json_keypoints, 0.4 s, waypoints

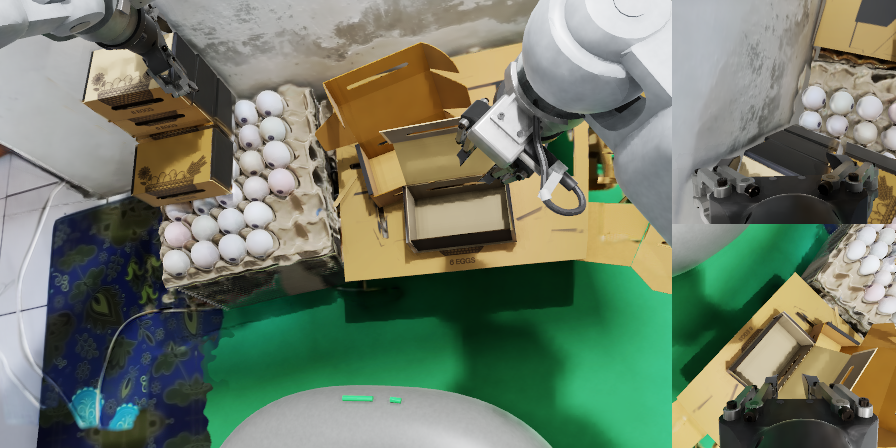R 456 -129 364, 10 38 -92, 60 71 36, 26. L 637 290 396, 34 17 -93, -83 -41 -38, 96. Camera 161 -203 1006, 32 33 -89, 10 -94 -32
{"right": {"points": [444.1, -174.8, 474.6, 442.2, -145.6, 356.0, 470.1, -112.6, 372.7]}, "left": {"points": [595.9, 269.3, 506.6, 588.5, 266.1, 373.7, 684.6, 313.1, 417.4]}}

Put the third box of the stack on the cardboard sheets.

{"right": {"points": [447.8, -185.6, 435.9, 440.1, -179.2, 314.2, 454.6, -137.6, 323.8]}, "left": {"points": [604.5, 282.7, 523.2, 566.3, 268.4, 396.2, 674.7, 308.1, 412.7]}}
